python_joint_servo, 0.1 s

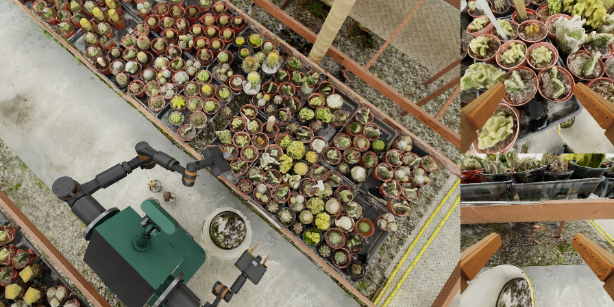R joints 108 -92 76 124 -29 -31 -156, 349 -430 727, 93 -1 -37, -2 -100 -2, 72. L joints -31 103 -21 -73 -33 86 -56, 591 12 873, 61 -22 -76, -33 -94 0, 71. Camera 365 -195 2204, 18 16 -97, 66 -75 0
right.servo_j([1.887, -1.602, 1.325, 2.161, -0.507, -0.539, -2.728])
right.gripper.move(0.072)
left.servo_j([-0.539, 1.792, -0.369, -1.274, -0.583, 1.496, -0.970])
left.gripper.move(0.071)

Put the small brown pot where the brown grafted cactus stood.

right.gripper.move(0.071)
left.servo_j([-0.528, 1.885, -0.326, -1.237, -0.581, 1.479, -0.992])
left.gripper.move(0.070)
